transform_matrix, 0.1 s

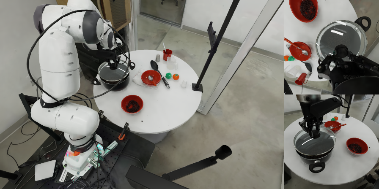R 562 206 189, -1 -1 -100, -23 97 -1, 46. Camera -122 -382 979, 54 27 -80, 45 -89 0
matrix: -0.973 -0.232 -0.013 0.562 -0.232 0.973 -0.009 0.206 0.014 -0.006 -1.000 0.189; gripper: 0.046

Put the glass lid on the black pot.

matrix: -0.973 -0.231 -0.002 0.568 -0.231 0.973 0.002 0.211 0.002 0.002 -1.000 0.169; gripper: 0.006
